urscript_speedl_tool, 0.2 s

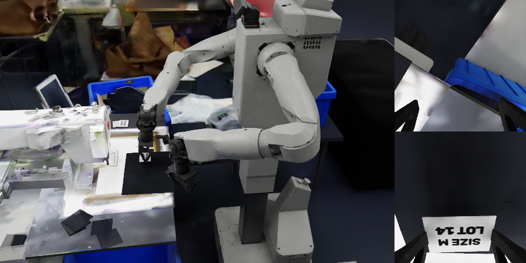R -236 1109 1432, -10 100 -1, 10 0 -99, 66. L -54 1067 1172, 4 100 3, 65 0 -76, 84. Base. Head -8 55. Camera 1540, 0 56 83, 100 0 0

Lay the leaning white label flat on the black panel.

speedl(in_tool([0.068, 0.123, 0.009, 0.00, 0.04, -0.11]), a=5) # right
rq_move(86) # right
speedl(in_tool([0.000, 0.000, 0.000, 0.00, 0.00, 0.00]), a=5) # left
rq_move(13) # left
set_base([0.000, 0.000, 0.00])
set_head([0.00, 0.00])
